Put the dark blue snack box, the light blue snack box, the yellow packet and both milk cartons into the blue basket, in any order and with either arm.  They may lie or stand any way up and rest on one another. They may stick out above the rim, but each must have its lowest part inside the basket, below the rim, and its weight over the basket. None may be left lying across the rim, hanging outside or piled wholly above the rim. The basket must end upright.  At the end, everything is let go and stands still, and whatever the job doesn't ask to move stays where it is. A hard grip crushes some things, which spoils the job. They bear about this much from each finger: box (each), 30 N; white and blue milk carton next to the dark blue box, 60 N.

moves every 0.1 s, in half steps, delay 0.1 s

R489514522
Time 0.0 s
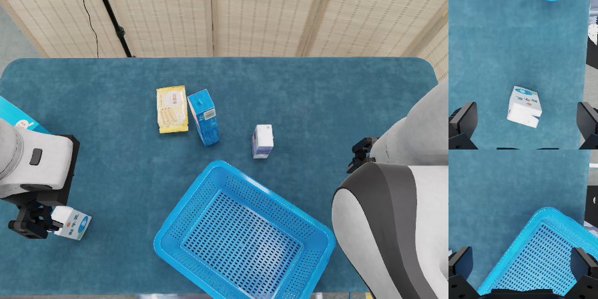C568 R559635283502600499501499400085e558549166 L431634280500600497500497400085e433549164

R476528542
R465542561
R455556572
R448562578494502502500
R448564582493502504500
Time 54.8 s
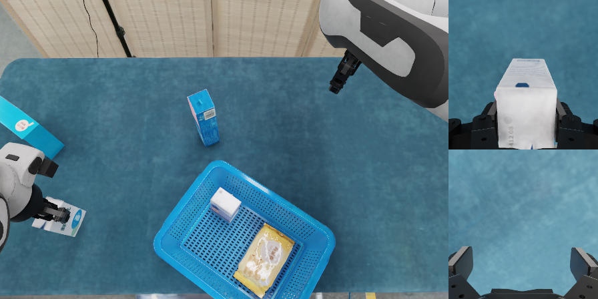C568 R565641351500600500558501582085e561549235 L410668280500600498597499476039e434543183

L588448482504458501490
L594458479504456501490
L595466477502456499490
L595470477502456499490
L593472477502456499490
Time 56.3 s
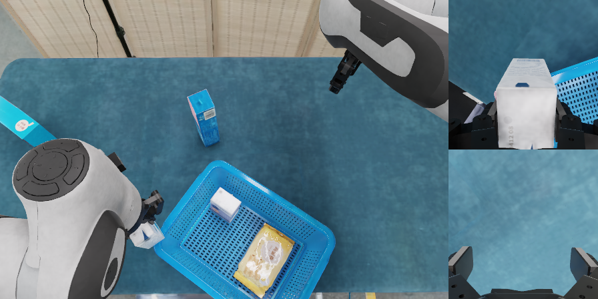C568 R565641351500600500558501582085e561549235 L461654271500600498579501561039e444551161

L595482485504456499490
L595488485504456499490
L590506486502466499490
L586520489502474499490
L567544496502486499490
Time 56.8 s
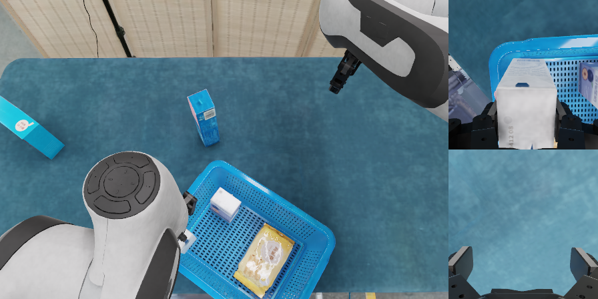C568 R565641351500600500558501582085e561549235 L478654268499600499559501581039e447552160

L551566505501494498490
L534586510
L519600509497500495490
L511600510495500495490e517462603
L511590510495500495490e517466601
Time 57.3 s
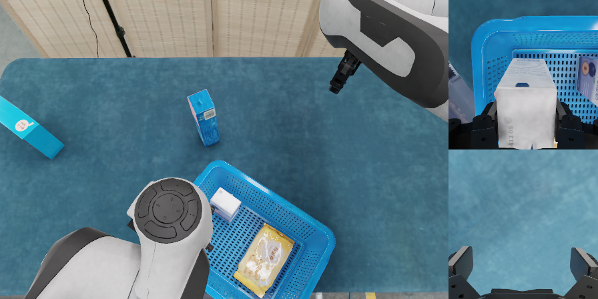C568 R565641351500600500558501582085e561549235 L484666267498600502556500583039e450550165

L511574510497500495490
L513548511498502494490
L515538508498502494490
L513532509
L513530509
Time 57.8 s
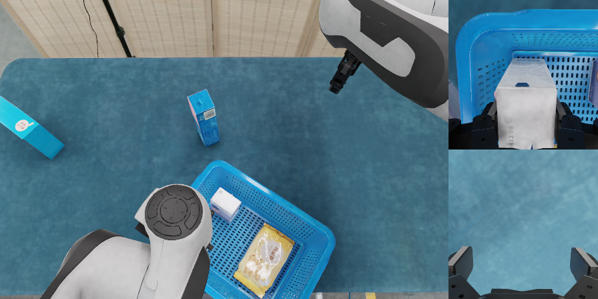C568 R565641351500600500558501582085e561549235 L484677267498600499555502584039e452547177

L510530508
L510528506
L510528506
L510526506
L510526506
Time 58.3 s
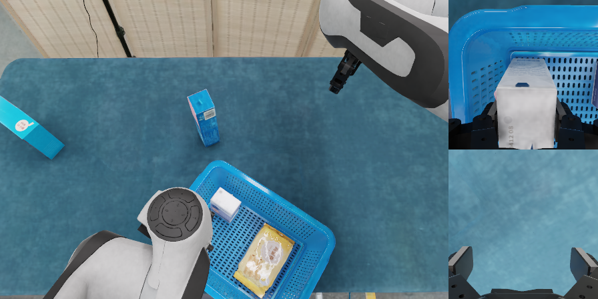C568 R565641351500600500558501582085e561549235 L484682267499600499555501584039e453545182

L510520508
L510516508
L508510508
L508508508
L508506508
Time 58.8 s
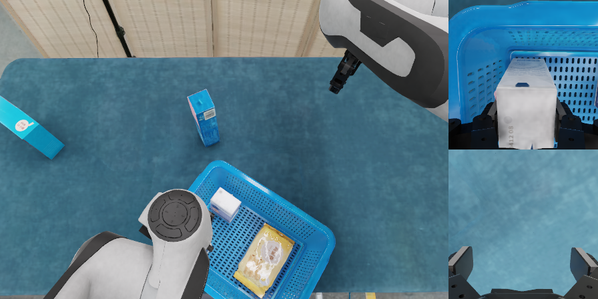C568 R565641351500600500558501582085e561549235 L485684267499600499554501584039e453545185

L508506508
L508506506
L505504505
L503502503
L503498503
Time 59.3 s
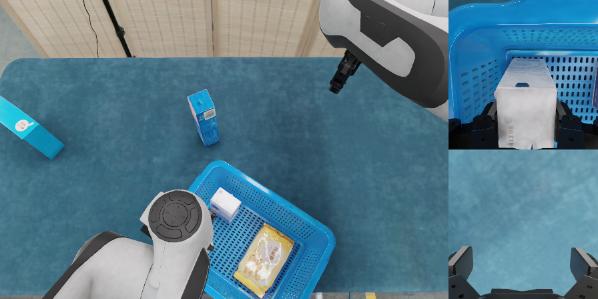C568 R565641351500600500558501582085e561549235 L485685267500600500555500584039e453544187

L501496504
L499496504
L499496502
L496498501
hold
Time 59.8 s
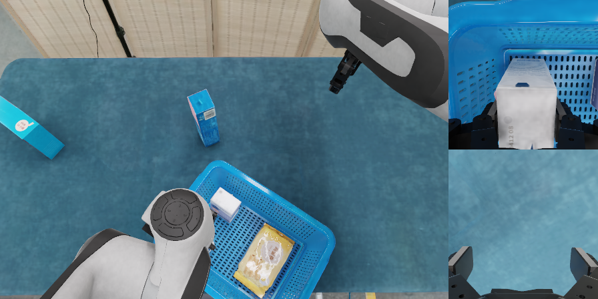C568 R565641351500600500558501582085e561549235 L486685268500600500555500583039e452544188

hold
hold
hold
L499498498500500500519
L499498498500500500519
L499498498500500500519
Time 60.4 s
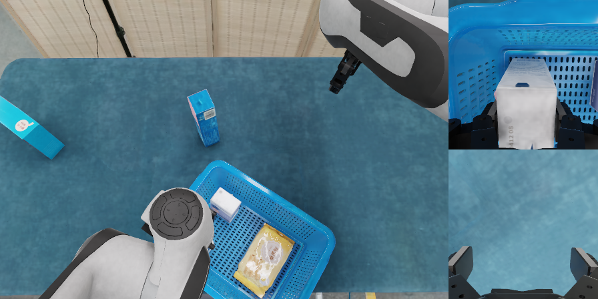C568 R565641351500600500558501582085e561549235 L486685268501600500555500583044e452544188

L499498496500500500509
L499470496
L499440496
L494412502502502501527
L488394507507504502527
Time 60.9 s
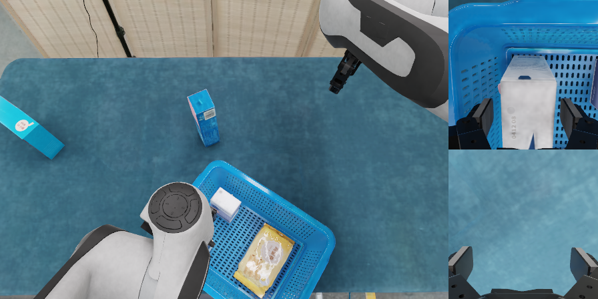C568 R565641351500600500558501582085e561549235 L486682268501600497554502584059e452544186

L467396517509504502524
L450408522509504502511
L432430531507504502500
L421448538504504501500
L416466543
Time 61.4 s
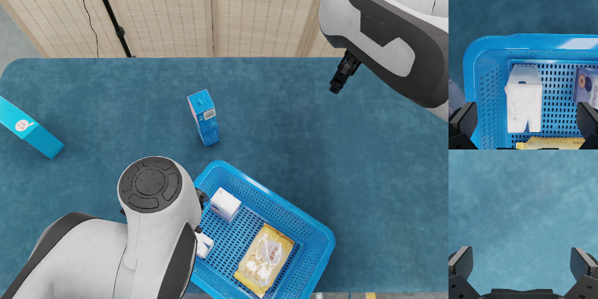C568 R565641351500600500557501582085e561549235 L480666272501600499554500584085e451548172

L413476546e521502509
L414482548e520498521
L415486548
L418490549
L422494550
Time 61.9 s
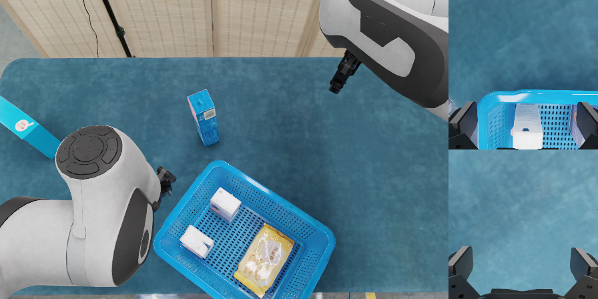C568 R565641351500600500557501582085e561549235 L463661282500600501554499584085e453548174

L425500551
L428506555497504497500
L429508558497504497500
L428510563497504497500
L428510565497506497500
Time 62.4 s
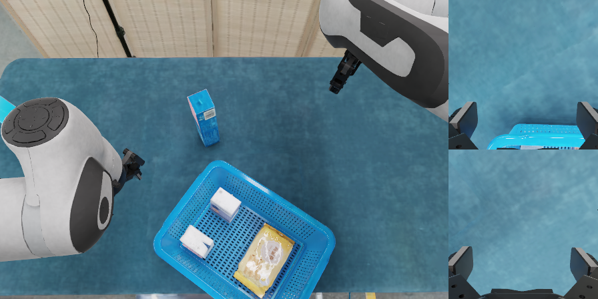C568 R565641351500600500557501582085e561549235 L447659289499600500553500585085e453546181

L428510565499506496500
L429510567499506496500
L427510567499504496500
L427510567501504496500
L427510567501504496500
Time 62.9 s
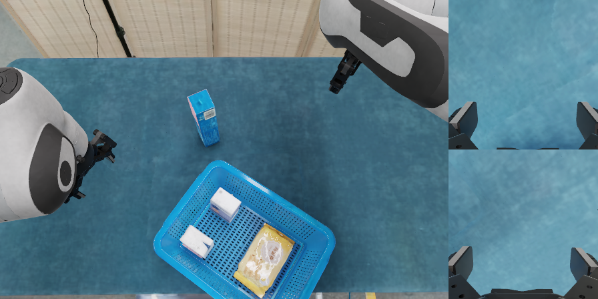C568 R565641351500600500557501582085e561549235 L432658299498600500553501585085e448543193

L427512567501506496500
L427512567501506496500
L427510569501506496500
L426510570501506496500
L426510570501504496500
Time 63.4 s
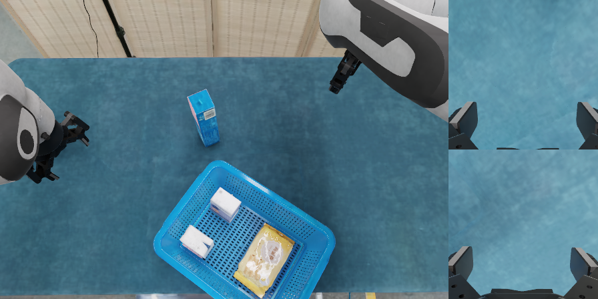C568 R565641351500600500557501582085e561549235 L416658308498600500553501585085e440542205

L426512570501504496500
L425512568499506496500
L425510568499506496500
L427510567499506496500
L427508567498506494500
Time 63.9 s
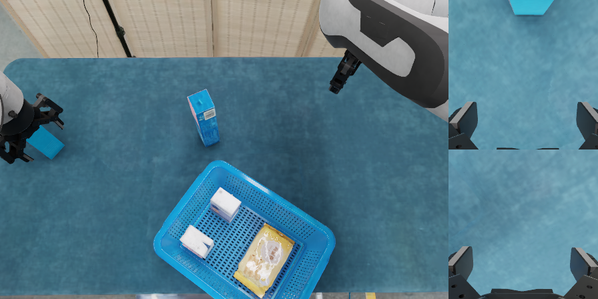C568 R565641351500600500557501582085e561549235 L400658319498600500553501585085e431543215

L427508567498506494500
L426508565499506496500
L426508565499506496500
L426510565499506496500
L427510567499506496500
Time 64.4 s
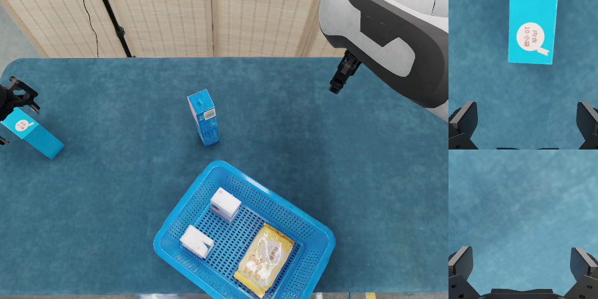C568 R565641351500600500557501582085e561549235 L385657328498600500553501585085e420547224

L427512567499504496500
L450512553499504496500
L456514551498506494500
L462514545499506496500
L464512543499506496500
